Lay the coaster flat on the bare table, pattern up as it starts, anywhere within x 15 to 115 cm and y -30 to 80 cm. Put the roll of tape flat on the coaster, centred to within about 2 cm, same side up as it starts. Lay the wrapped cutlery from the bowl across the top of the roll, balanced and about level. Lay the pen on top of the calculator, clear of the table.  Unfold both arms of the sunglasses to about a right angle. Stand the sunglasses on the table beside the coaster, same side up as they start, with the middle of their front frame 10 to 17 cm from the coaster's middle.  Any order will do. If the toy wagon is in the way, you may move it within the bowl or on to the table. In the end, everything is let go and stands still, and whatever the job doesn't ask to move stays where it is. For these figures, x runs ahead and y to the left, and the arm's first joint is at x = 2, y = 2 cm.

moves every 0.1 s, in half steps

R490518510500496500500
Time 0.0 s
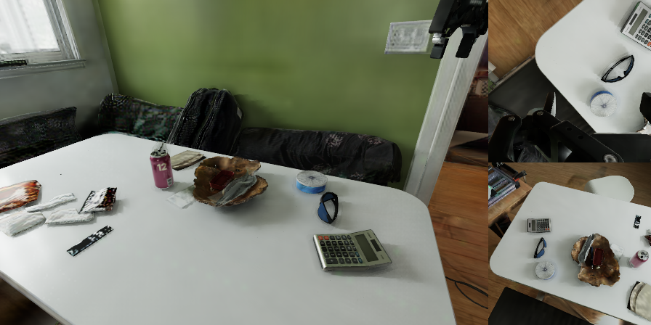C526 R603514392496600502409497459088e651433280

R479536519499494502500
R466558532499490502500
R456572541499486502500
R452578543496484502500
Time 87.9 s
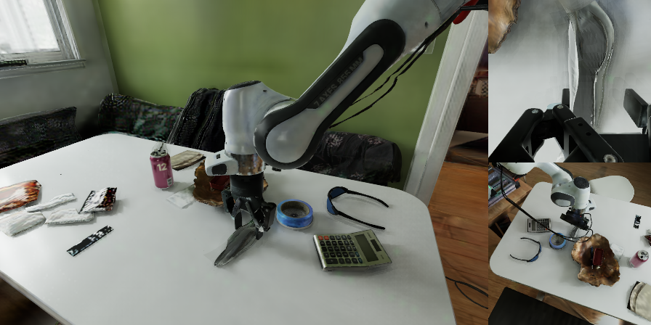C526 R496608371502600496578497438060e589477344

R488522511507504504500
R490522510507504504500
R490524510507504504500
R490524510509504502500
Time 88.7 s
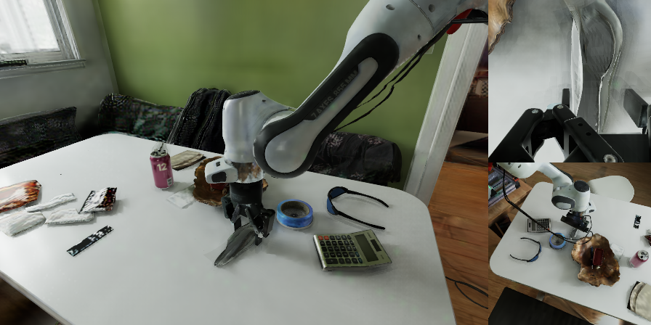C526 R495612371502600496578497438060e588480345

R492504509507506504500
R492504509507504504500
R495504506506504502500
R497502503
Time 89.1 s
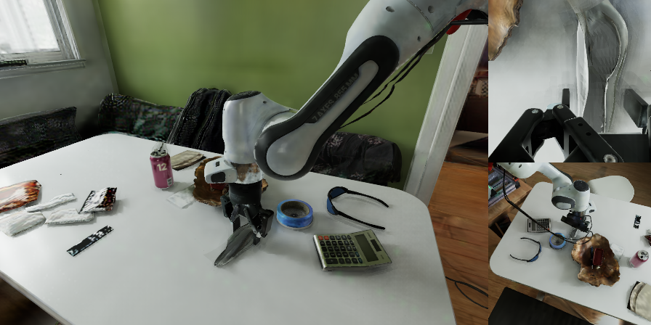C526 R494612372500600499577499437060e588480345

hold
hold
hold
hold
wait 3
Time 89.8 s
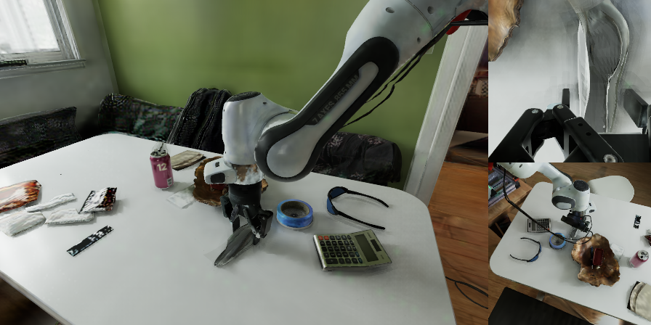C526 R494613372500600500577500436060e588480345

R501500498500498500460
R501500498500498500460
R501500498500498500460
R503500497500500500460
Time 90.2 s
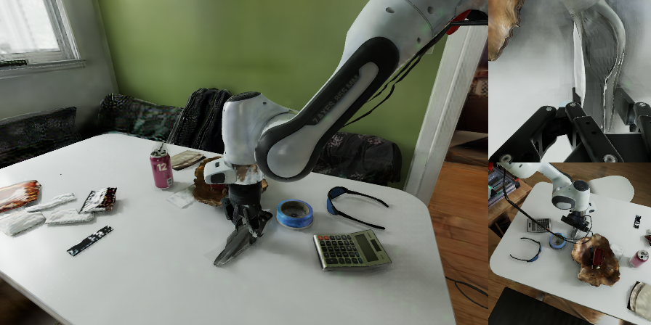C526 R494613372500600500577500436041e588480345

R503498497500500500460
R503498497500500500460
R503498497500500500460
R503498497
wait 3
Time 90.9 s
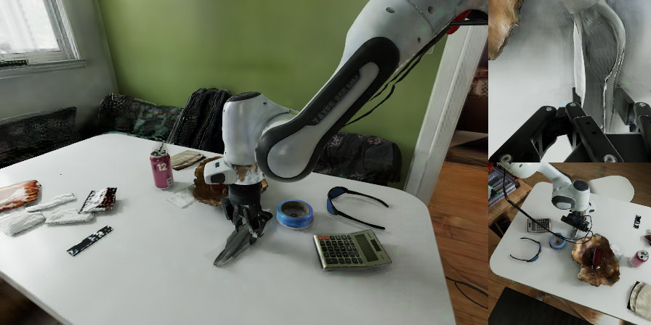C526 R494613372500600500577500436041e588480344

R503478500
R503456500
R502414501
R506380502
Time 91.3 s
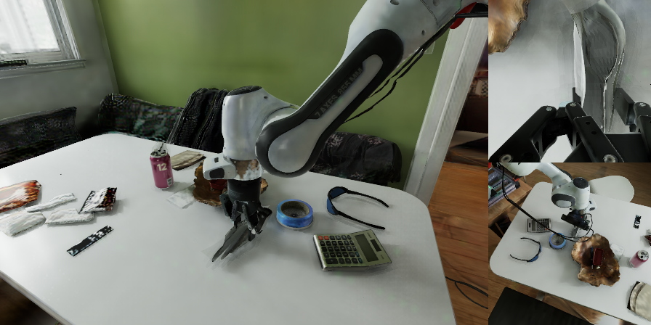C526 R493608372498600501577502437041e589477344

R539374519498498496490
R573382531497494495490
R597420543497490495490
R608454545495486496490
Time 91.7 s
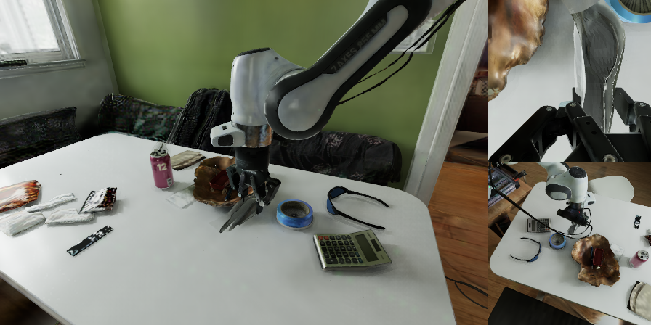C526 R500593378499600502578502438041e597467343

R604478541495486496490
R595488536494486498490e548460498
R585488536494484501490e545464496
R580484537496484502490
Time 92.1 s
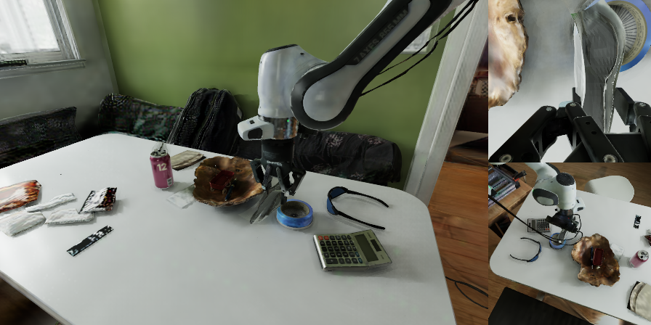C526 R514593384501600501581500442041e604462344

R579490542496484502490
R577498542497486503490
R559502533497488503490
R536516519497490503490
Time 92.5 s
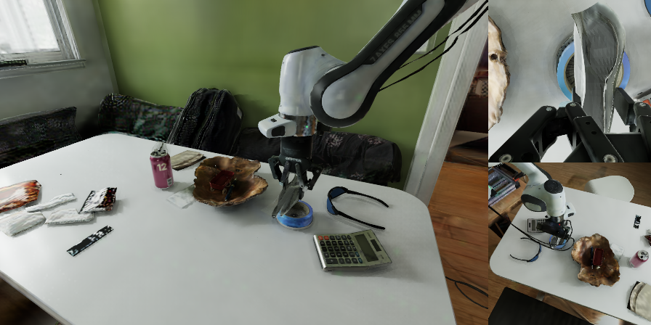C526 R527594391501600500584499446041e610459345

R517524511499492502490
R503528505499494502490
R496530507
R490522510
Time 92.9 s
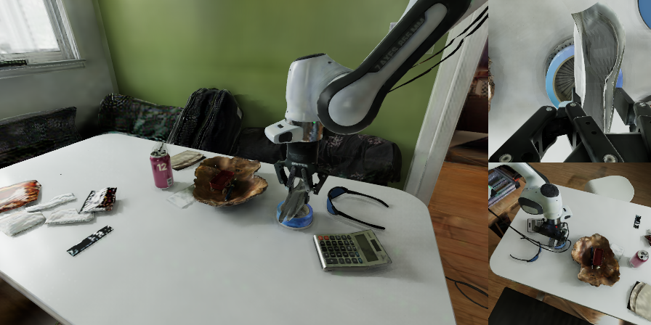C526 R530598390501600500585499447041e610459346

R488522511
R486522511
R484524513
R484524513
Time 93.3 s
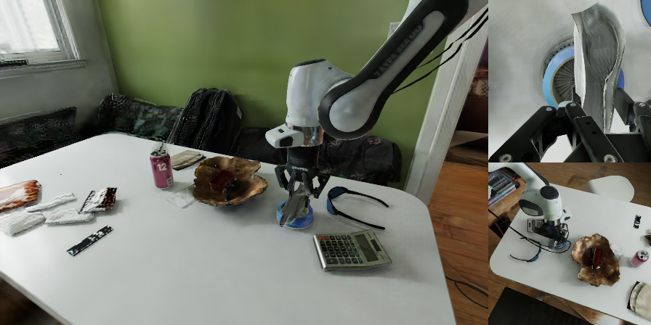C526 R530600390501600500585499448041e610461347

R484526513
R483524514
R483518514
R482512516
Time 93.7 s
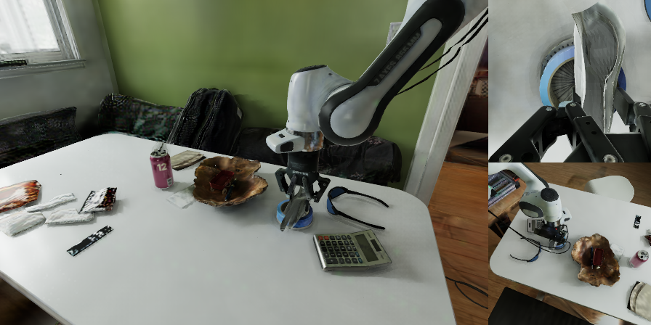C526 R530603389501600499586499448041e609462348

R482508516
R482506519
R482506519
R482506519
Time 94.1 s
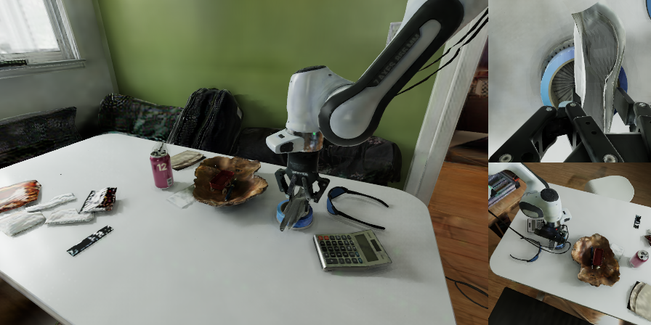C526 R530603390501600500586499448041e609462348

R483506514
R487506510
R493504505
hold
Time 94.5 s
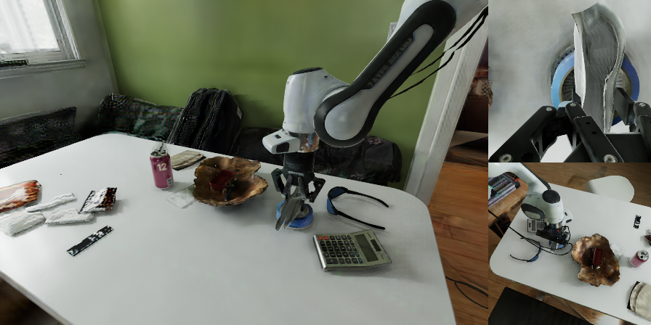C526 R528604392500600500586500448041e608464349

hold
R503496500
R504496498
R504496498
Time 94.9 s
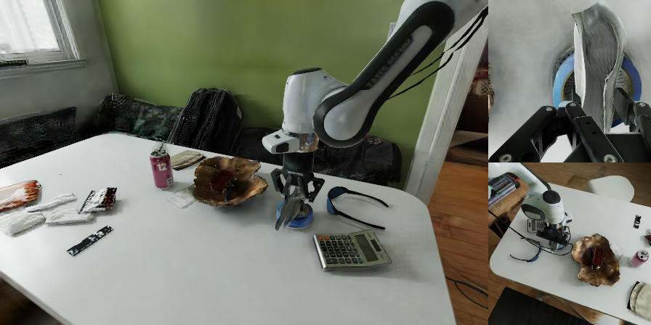C526 R528604392500600500586500449041e608464349

R504496498
R504496498
R504496498
R504496498
R504496498
R501496498
R501496498
R501496498
R501496498
R501496498
R501496498
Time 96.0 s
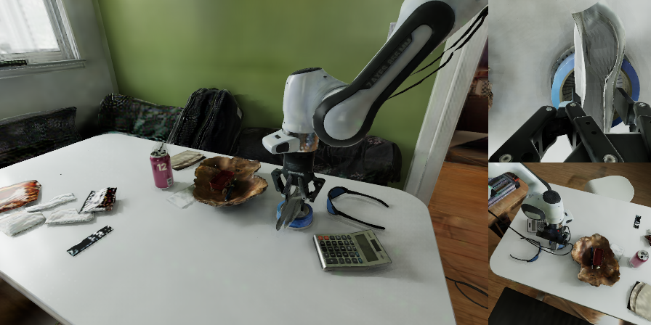C526 R528604392500600500586500449041e608464349

hold
hold
hold
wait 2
R503500497499500502527
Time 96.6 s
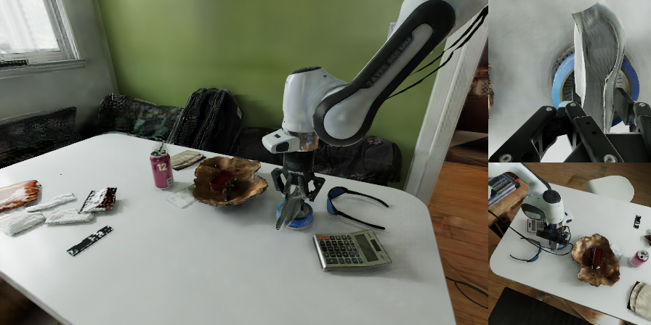C526 R528604392500600500586500449041e608464349

R503500497499500502527
R501500498499500502527
R501500498499500502520
R500500500500500500511
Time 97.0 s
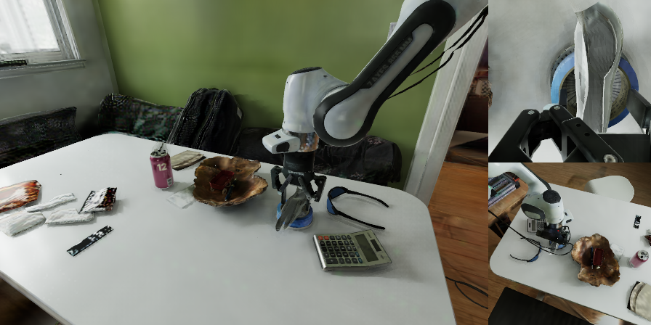C526 R528604392500600500586499449067e608464349

hold
hold
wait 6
R500476500
R500452500
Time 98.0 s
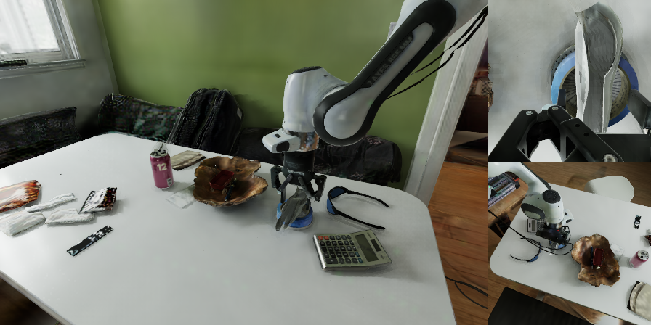C526 R528603392500600500586500449068e608464349

R487418510500498503500
R478394521502494501500
R460416540502488504500
R443448554503484505500
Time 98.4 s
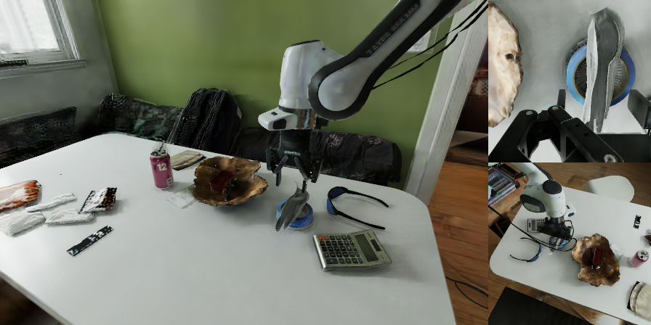C526 R524589395498600501588502453068e610459345

R431484562502482507500
R444508550501488506500
R433524554498486506460
R423530559499484507460
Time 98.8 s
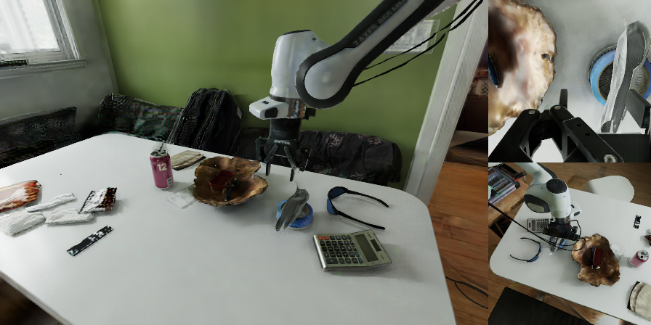C526 R517586401494600502591506460060e609461347

R412528570499482507460
R428528560501486506460
R427528564502486504460
R425528570503484505463
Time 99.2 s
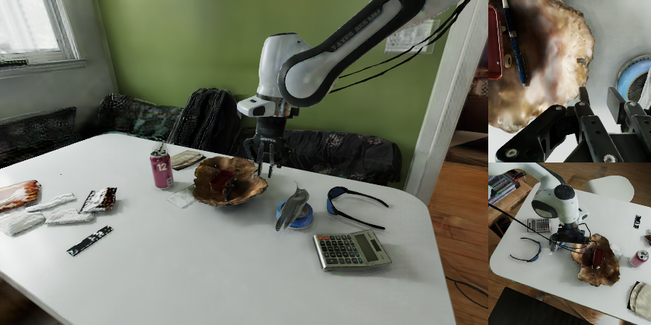C526 R508586406490600502594510467027e606468351

R417528577503482505473
R432528564503488505482
R431540565503488505491
R429550568503484505500
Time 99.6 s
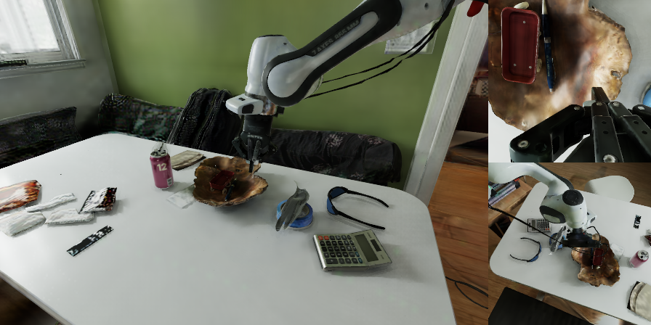C526 R499586413487599502596514474000e602477354

R430554567503484505500
R439578559503490503500
R451596548
R466592539
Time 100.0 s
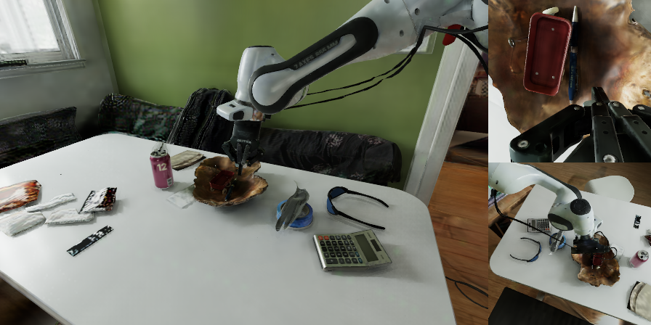C526 R490593419483599501597517482000e596490356

R475592534
R485582531
R490570528
R495552525
